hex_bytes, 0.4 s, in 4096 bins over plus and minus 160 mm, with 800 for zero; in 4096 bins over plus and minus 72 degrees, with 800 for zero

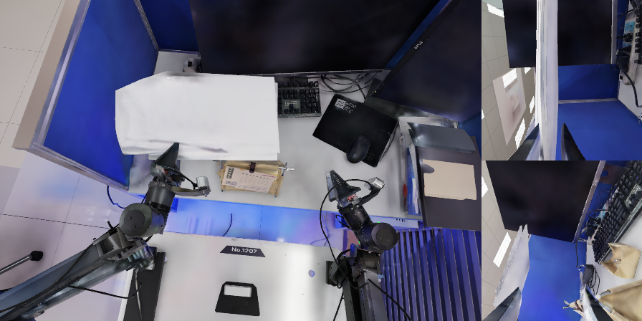R 254 689 170, -45 -5 89, 14 98 12, 49. L -146 575 206, 23 3 97, -4 100 -2, 19. Camera 906, 1 96 30, 100 -1 0

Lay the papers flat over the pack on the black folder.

A6A61C5B879CB5D8DB6DBD5D854A158039A280DFE7
